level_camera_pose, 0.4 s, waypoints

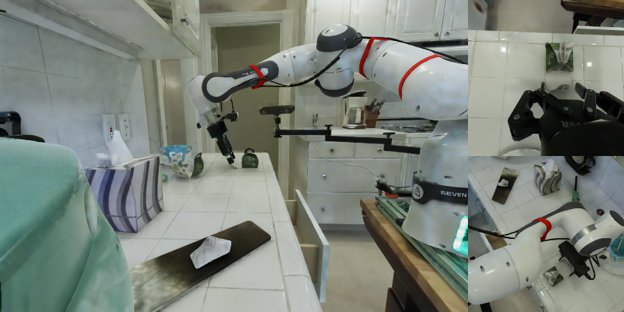R -11 213 896, 41 91 -3, -5 -1 -100, 78. Camera 450, -1 21 98, 100 2 0
R497553474541591497495499400078

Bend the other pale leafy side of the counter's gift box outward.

R515542473541591498495500400078
